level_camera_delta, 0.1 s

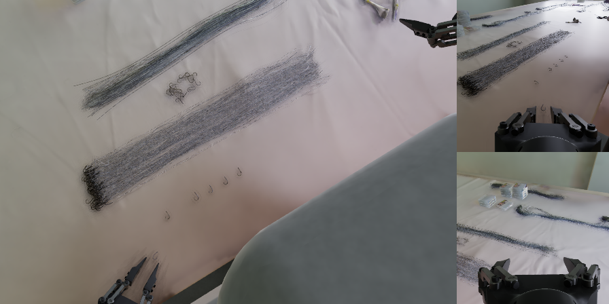R 307 865 401, -65 58 50, 60 -1 80, 89. L -145 1075 -25, 39 48 79, 90 0 -44, 25. Camera 1091, 0 98 17, 100 0 0

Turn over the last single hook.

L504506508500500500501
